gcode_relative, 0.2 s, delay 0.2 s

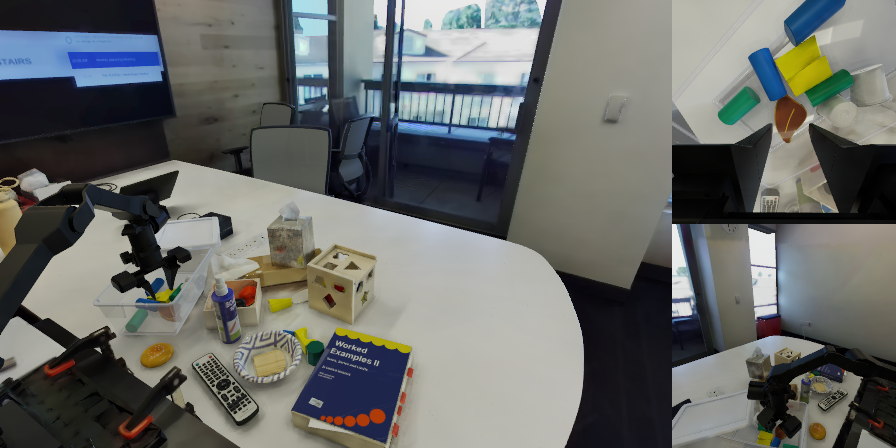R 438 255 75, 3 -7 -100, 98 -17 4, 43. Camera -10 -533 640, 79 44 -43, 48 -87 -1

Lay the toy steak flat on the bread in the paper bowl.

G91 G1 X-0.6 Y-0.1 Z-0.4 A0.0 B-0.1 C0.1 S42.8
